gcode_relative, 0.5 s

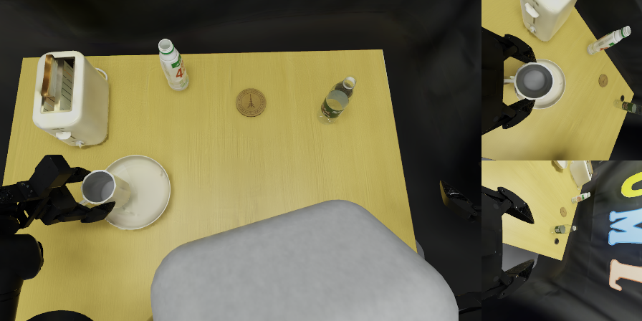R 278 -450 255, 77 29 -57, 38 -92 4, 92. L 285 353 145, 29 -40 -87, -80 -59 0, 80. Camera 150 22 891, 25 -1 -97, -4 -100 0

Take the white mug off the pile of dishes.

T2 G91 G1 X-5.9 Y22.0 Z7.3 A0.0 B-0.1 C0.0 S39.0
